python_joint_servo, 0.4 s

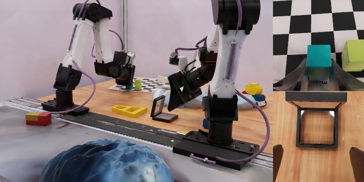R joints 33 67 25 -12 -47 -45, 145 -91 64, -7 82 -57, 100 7 -1, 86. L joints -6 112 30 66 -22 -3, 428 319 34, 92 27 -27, 26 -96 -6, 25. Camera -823 -605 365, 80 56 -23, 58 -82 0
right.servo_j([0.572, 1.172, 0.438, -0.214, -0.824, -0.793])
right.gripper.move(0.086)
left.servo_j([-0.109, 1.961, 0.521, 1.155, -0.379, -0.049])
left.gripper.move(0.025)

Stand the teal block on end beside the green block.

left.servo_j([-0.114, 2.051, 0.503, 1.392, -0.417, -0.056])
left.gripper.move(0.000)
